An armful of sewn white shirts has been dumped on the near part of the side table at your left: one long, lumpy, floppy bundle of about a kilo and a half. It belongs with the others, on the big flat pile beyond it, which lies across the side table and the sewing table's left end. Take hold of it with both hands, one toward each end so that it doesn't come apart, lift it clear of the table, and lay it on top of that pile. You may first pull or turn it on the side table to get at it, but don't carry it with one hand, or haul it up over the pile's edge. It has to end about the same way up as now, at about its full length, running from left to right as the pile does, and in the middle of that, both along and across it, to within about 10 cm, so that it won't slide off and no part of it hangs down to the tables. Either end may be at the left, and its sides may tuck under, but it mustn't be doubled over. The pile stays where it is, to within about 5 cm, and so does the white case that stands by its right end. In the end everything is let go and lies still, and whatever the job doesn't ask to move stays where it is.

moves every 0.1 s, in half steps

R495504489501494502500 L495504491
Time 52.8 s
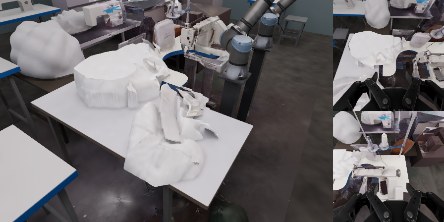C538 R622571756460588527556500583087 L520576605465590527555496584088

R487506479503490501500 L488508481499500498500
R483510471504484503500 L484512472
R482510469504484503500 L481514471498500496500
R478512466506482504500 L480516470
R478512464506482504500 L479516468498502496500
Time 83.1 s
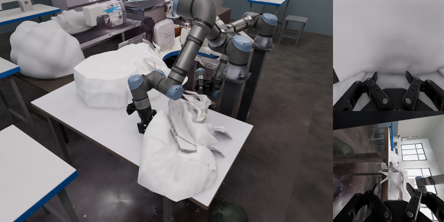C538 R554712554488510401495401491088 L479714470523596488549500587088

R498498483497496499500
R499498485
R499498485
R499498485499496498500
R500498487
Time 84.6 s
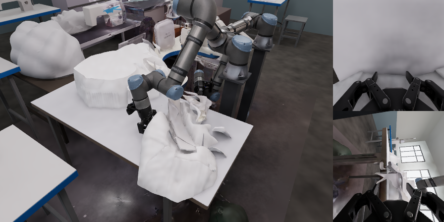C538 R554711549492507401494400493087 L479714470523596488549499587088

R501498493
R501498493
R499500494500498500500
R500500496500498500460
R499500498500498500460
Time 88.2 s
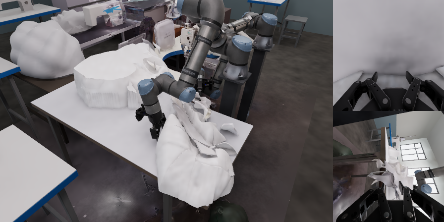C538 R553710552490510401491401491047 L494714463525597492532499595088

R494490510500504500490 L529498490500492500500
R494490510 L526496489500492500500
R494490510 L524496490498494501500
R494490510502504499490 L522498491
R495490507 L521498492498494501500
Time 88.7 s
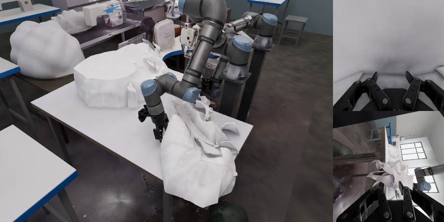C538 R553709554488510401491401491047 L498714462525597493528500596088

R495490507 L519498493
R495490507 L517498494
R494490505 L515498495
R494490505 L513498495500496500500
R494490505 L513498495
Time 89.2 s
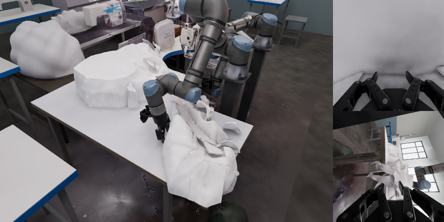C538 R552709555488511401490401490046 L500714461525597493526500596088

R494492505 L512498496
R496492504500502500490 L512498496
R496492504 L511498495
R496492504 L511498495500498500500
R496490504 L511498495
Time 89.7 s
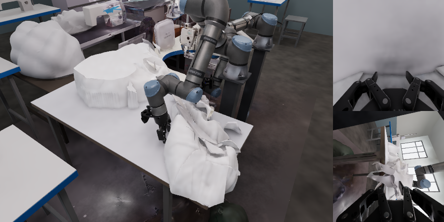C538 R552709555487511401490401490046 L501714461525597494525500597088

R496492504 L511498495
R496492504 L511498495500496500500
R497494504500502500490 L509498495
R497494504 L509498495
R497496504 L510498497
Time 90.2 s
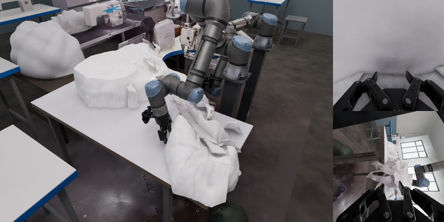C538 R552708556486511402490401490047 L502714460525597494524500597088

L510498497
L507498496
L505498497
L504498498
L504498498
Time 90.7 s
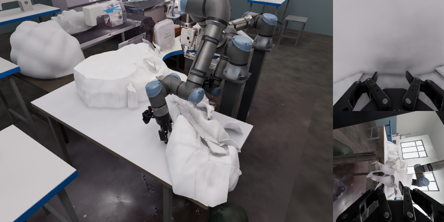C538 R552707556486511402490401490047 L503714460525597494523500597088

L504498498
L504498498
L504498498
hold
hold
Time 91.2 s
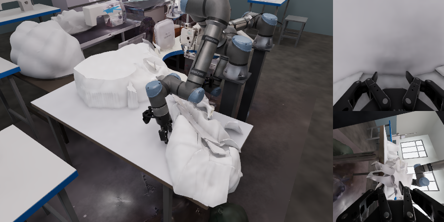C538 R551707556486511402490401490047 L503714460525597494523500597088

hold
hold
hold
L499470498501502502500
L496442500501506502500
L492396502503510505500
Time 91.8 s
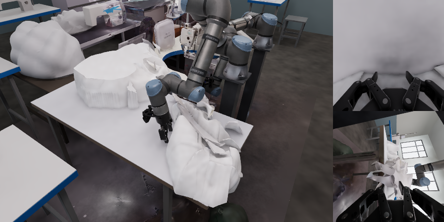C538 R551707556486511402490401490047 L503711460524597494524500597088

L487358502502514508500
L486332503504518512500
L486316503504520512500
L490356503503516510500
L504354496501520515500
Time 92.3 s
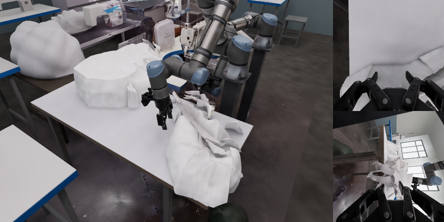C538 R551707556486511402490401490047 L501688460519598494532500595087

L519352488501524520500
L550360470498530528500
L576368455495538534500
L578404454494534532500
L572434457494528528500
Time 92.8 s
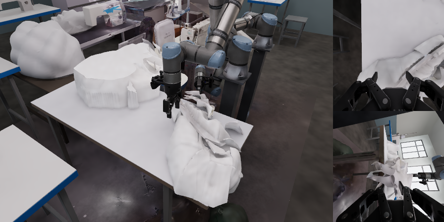C538 R551707556486511402490401490047 L508668456504600492546506588087

L561460465493522521500
L552476469496516518500
L546484472495514516500
L545490473496514513500
L543492474496512513500
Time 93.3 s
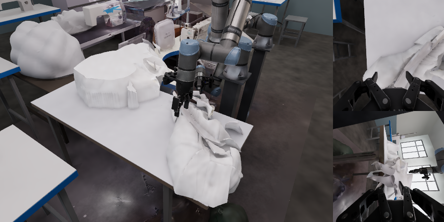C538 R551707556486511402490401490047 L516664451493599489553513584087

L535494480496510511500
L535494480496510511500
L535496480496510511500
L538496478496510511500
L540498477495512512500
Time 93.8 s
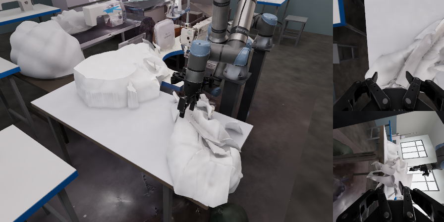C538 R551707556486511402490401490047 L521664448487598488557517580087

L542498477496512513500
L542498477496512513500
L544500476496512513500
L538500478496510511500
L538500478496510511500
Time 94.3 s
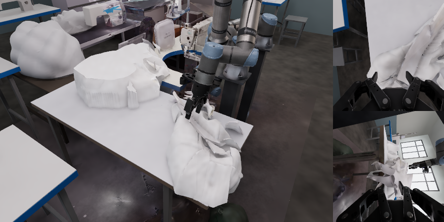C538 R551707556486511402490401490046 L527664444480597487560523576087

L538498478496510511500
L540498477496510511500
L542498477496512513500
L543498474496512513500
L543498474496512513500
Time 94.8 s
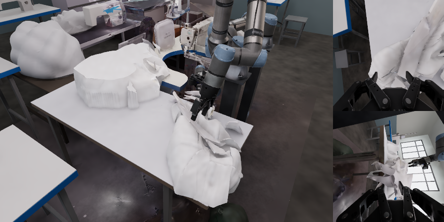C538 R551707556486511402490401490046 L533664441473595487563528572088

L543498474496512513500
L538500478496510511500
L538500478496510511500
L538500478496510511500
L540500477497510513500
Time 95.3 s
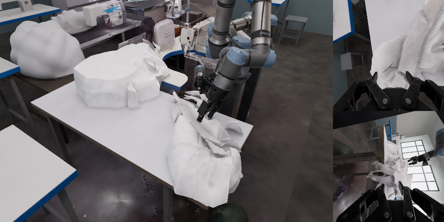C538 R551707556486511402490401490046 L539663437466593486565533568088

L542502477497512513500
L543502478497512513500
L543502478497512513500
L543502478497512513500
L539502480496510511500
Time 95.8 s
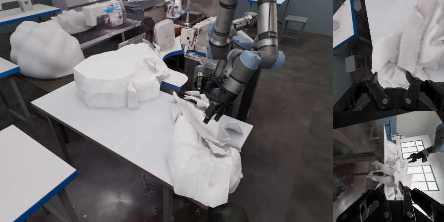C538 R551708556486511402490401490046 L545664434460591487567539564088

L538502478496510511500
L540500477496510511500
L539500476497510513500
L541500475497512513500
L543500474496512513500
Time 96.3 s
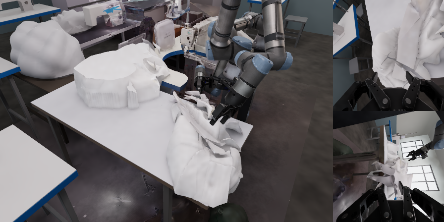C538 R551708556486511402490401490046 L551664431453588488568544559088

L544500476496512513500
L544500476496512513500
L538500478496510511500
L538502478496510511500
L540502477496510511500
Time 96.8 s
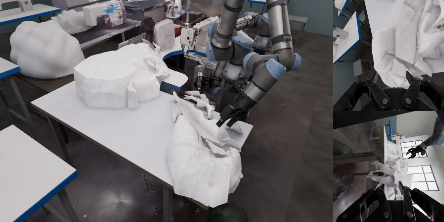C538 R551708556486511402490401490046 L557664427447584489568549554088

L540502477497510513500
L542500477497510513500
L544500476497512513500
L544500476497512513500
L543500474496512513500
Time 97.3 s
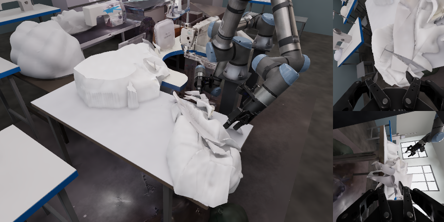C538 R551708556486511402490401490046 L564664424442581491568554549088

L538500478497510513500
L538500478497510513500
L540500477496510511500
L542500477496510511500
L542500477496512513500
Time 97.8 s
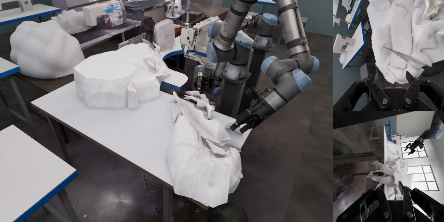C538 R551707556486511402490401490046 L569663420436577493567559545088

L544500476496512513500
L544502476496512513500
L544502476497512513500
L538502478496510511500
L538500478496510511500
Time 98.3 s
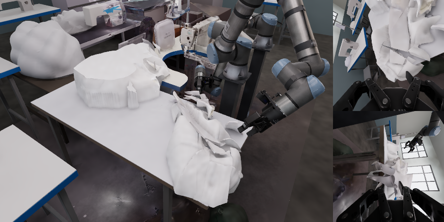C538 R551707556486511402490401490046 L576663417431572496565565539088

L538500478497510513500
L540500477497510513500
L542502477497510513500
L544502476497512513500
L544502476496512513500
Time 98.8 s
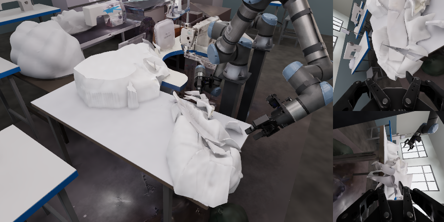C538 R551707556486511402490401490046 L581663414427568498563569535088

L544502476496512513500
L538502478496510511500
L538504478497510513500
L538506478497510513500
L540508477496510513500
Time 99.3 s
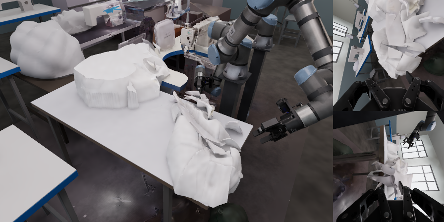C538 R551707556486511402490401490046 L588664410422563502560574530088

L542510477496510515500
L542510477495512516500
L543512478495512516500
L539512480496512513500
L537516481496510513500
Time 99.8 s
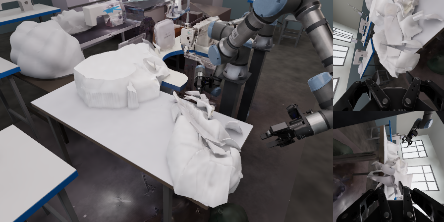C538 R551707556486511402490401490046 L593665407418557505556579525088

L536520482496510515500
L536524482495510516500
L536528482496510518500
L536530482494510519500
L536530482494510519500
